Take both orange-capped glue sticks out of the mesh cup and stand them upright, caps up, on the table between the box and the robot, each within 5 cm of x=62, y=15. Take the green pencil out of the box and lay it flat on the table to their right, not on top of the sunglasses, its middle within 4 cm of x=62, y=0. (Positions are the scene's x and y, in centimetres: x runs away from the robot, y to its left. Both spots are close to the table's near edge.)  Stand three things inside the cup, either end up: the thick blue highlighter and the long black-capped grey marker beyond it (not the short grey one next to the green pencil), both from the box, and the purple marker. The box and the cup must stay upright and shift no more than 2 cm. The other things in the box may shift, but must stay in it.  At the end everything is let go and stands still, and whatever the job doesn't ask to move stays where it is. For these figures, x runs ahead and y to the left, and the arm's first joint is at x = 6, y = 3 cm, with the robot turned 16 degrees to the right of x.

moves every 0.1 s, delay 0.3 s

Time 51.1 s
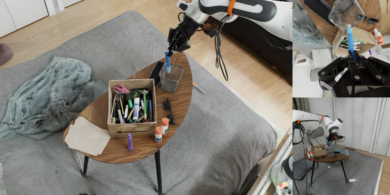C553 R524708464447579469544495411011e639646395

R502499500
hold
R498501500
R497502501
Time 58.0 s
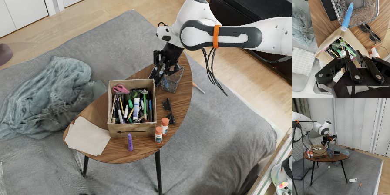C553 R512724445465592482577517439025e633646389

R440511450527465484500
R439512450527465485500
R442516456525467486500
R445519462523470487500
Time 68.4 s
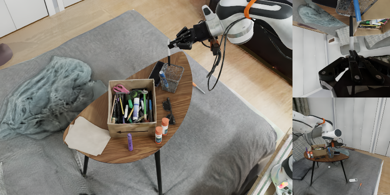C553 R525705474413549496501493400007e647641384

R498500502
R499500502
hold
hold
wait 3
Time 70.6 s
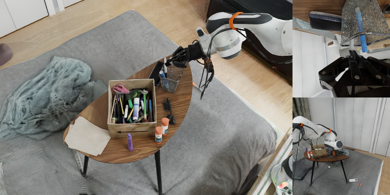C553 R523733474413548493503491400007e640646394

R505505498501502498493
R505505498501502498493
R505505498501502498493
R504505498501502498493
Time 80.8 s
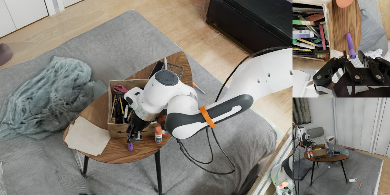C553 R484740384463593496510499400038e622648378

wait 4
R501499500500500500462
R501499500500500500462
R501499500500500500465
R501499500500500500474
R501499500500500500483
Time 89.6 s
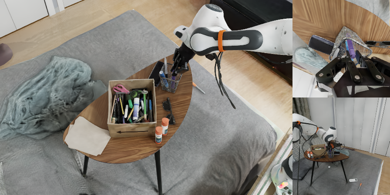C553 R532739467464593493518500402025e638645391

hold
R502491501
R505483501
R508469501
R512457500
R507460491501491497493
R501468483502484495493
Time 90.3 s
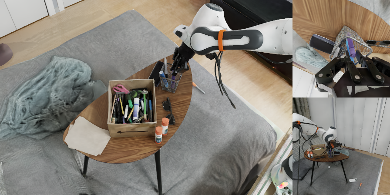C553 R531738467463593494518500402026e638645391

R487483470505471491495
R475495461507462489500
R465501456509455487500
R459505456509452487500
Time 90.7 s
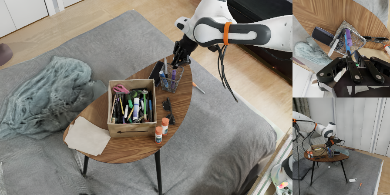C553 R531727465464593492528503404019e639644389

R457506459510451486500
R457505463510450486500
R457504465510450486500
R457503466510451487500
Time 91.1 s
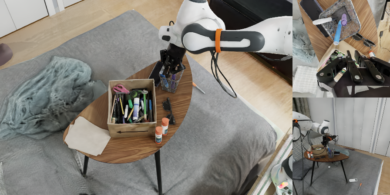C553 R521726449478597488567507426019e634646389

R459507469509454487500
R462511472509457488500
R473524485507470491500
R484535496505481493500
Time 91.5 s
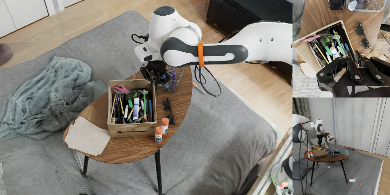C553 R508727434494600492596503471019e622652391

R496537506503491495500
R501534511502496496500
R501524512
R502518510
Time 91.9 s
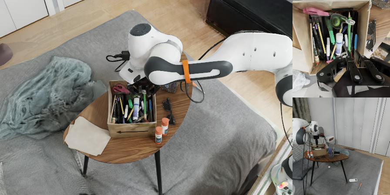C553 R499735425503600498600497503019e612659391

R503510509
R504505508
R505502508
R505501508
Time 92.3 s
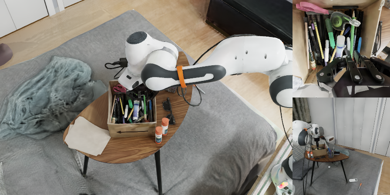C553 R499743425505600497600495505019e609661393

R505501508
R505501508
R504501507
R504501504
R503500502
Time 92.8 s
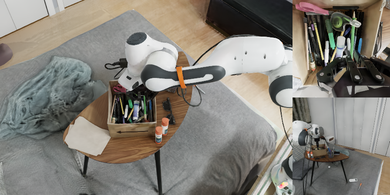C553 R499743426505600498600495506019e609662393

hold
R501498499
R501498499
R501498499
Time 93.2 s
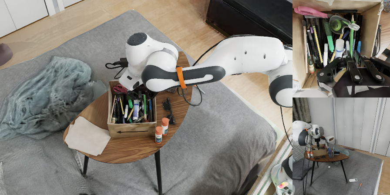C553 R499744428506600499600494506019e609662393

R501499499
hold
hold
hold
hold
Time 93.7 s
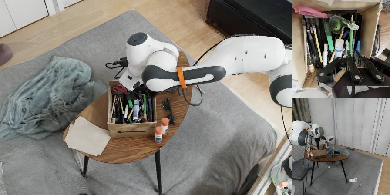C553 R500743428506600500600494506019e609661393

hold
R500504499
R500508499
R501512499
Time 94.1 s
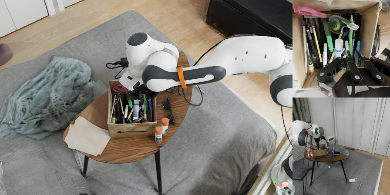C553 R500744428506600500600494505019e610661393

R501515500
R501515501
R501514501
R500510501
R499506502
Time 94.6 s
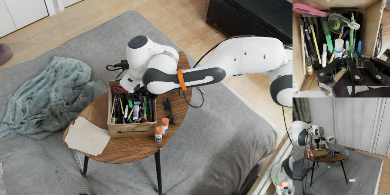C553 R500747427506600499600494505019e610661393

R499503502
R499503502
R499503502
R499503502
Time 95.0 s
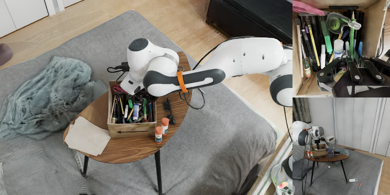C553 R500749427506600499600494505019e610661393

R499503502
R499503502
R499503502
R499503502
R499503502
R499502502
R499502501
R499503501500500500481
R499503501500500500481
R500503501500500500484
R501503500499500499493
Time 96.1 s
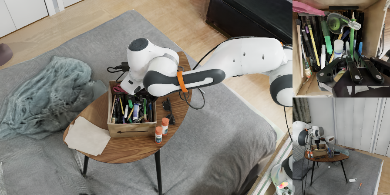C553 R500749427506600500600494505017e610661393

R501503500499500499493
R501503499499500499493
R501500496
R501497492
R503492489
R504487486
R506479484
R508471483
R511459484
R514449485
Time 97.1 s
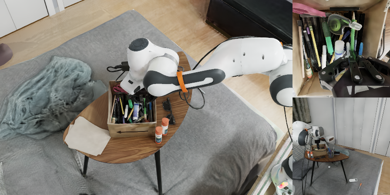C553 R500749427505600500600495505007e610661393

R520444488
R524444490498501499493
R540457490498504500493
R554471490499506500493
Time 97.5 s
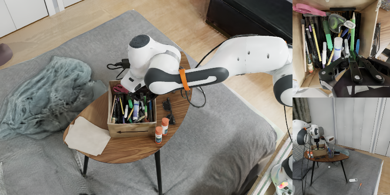C553 R501742426505600501600495505007e612659392

R574483491499509500493
R586489491501512501493
R593491496502515503493
R596492501504518504493
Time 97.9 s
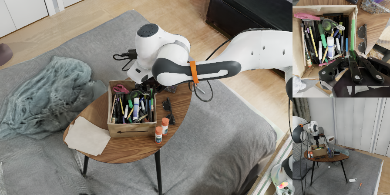C553 R509732427505600502600495501007e620652388

R577496504504516505493
R555501506503514505493
R528519503501509504493
R507536501499506503493
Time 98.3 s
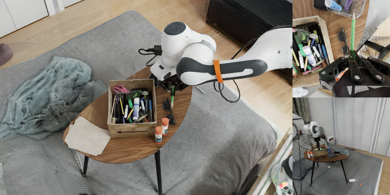C553 R532732431505600505599496487007e635643381

R499553498498503502493
R496563496
R497559496
R498550497
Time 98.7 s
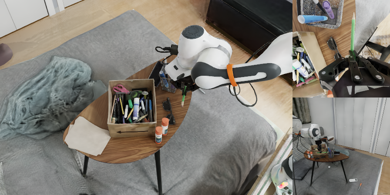C553 R542738435503600508598499478007e642640377

R498532498
R497517499
R497507499
R497504499
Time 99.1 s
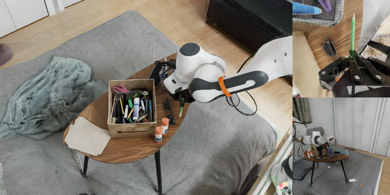C553 R542758434503600506597499477007e637643381

R498504498
R498505498
R498503498
R498500499
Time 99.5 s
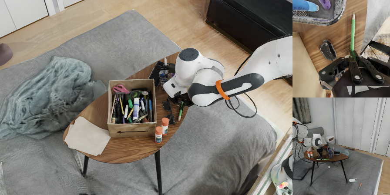C553 R541763434502600505597499477007e635644383

R498497499
R498497499
R498497499
R498497499
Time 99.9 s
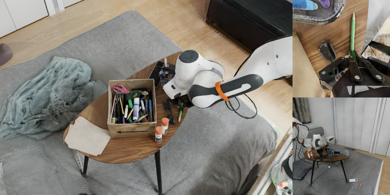C553 R541765434502600506597499477007e635644384

R498497499
R498497499
R499497499
R499497499
R499497500
R500497500
R500497501
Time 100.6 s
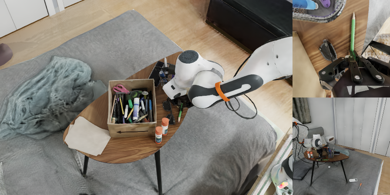C553 R541765434502600506597499477007e635644384

R500497501
R500498500
hold
hold
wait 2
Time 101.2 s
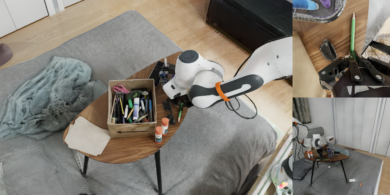C553 R541764434502600506597500477007e635644383

R500500500500500500517
R500500500500500500517
R500500500500500500516
R500500500500500500508
hold
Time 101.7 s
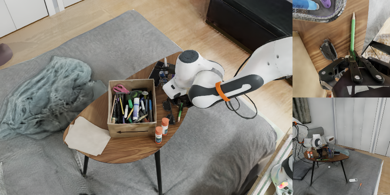C553 R541764434502600506597500477012e635644383

R500500500
R501492500
R501483500
R507465497
R515450493
R523436488499500499540
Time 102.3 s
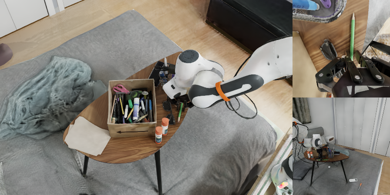C553 R541763434501600506597500477024e636643383

R528427484498500499540
R527433483498499500540
R524442484497498500540
R518460487497498500540
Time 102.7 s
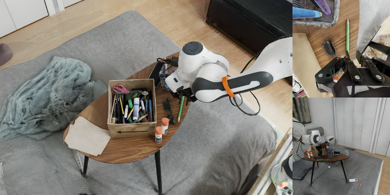C553 R543750434502600509597501475031e641641378

R514476489496498499536
R508490492496498499527
R504498494495498499519
R502502495495498499510
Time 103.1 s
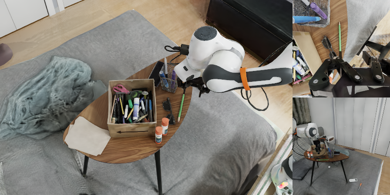C553 R550732431501599510597502475065e651638369

R501502495495498499500
R501502495496498500500
R500502495496498500500
R500502496497498500500
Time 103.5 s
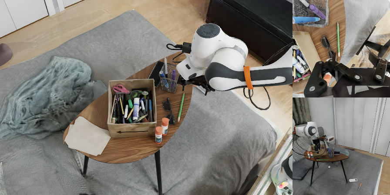C553 R551730431501599510597501475088e653638368

R500501498
hold
hold
hold
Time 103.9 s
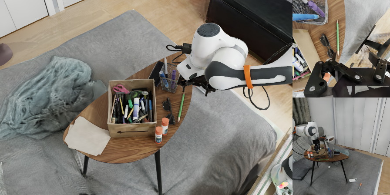C553 R551730429501600507597501476088e653638368

hold
hold
hold
hold
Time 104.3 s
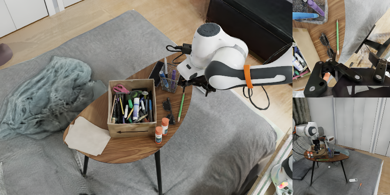C553 R551730429501600507597500477088e653638368

hold
hold
hold
hold
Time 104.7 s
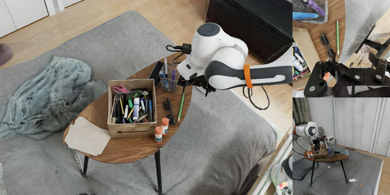C553 R551730429501600507597500477088e653638368

hold
hold
hold
hold
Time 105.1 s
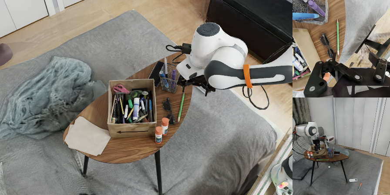C553 R551730429501600507597500477088e653638368

done
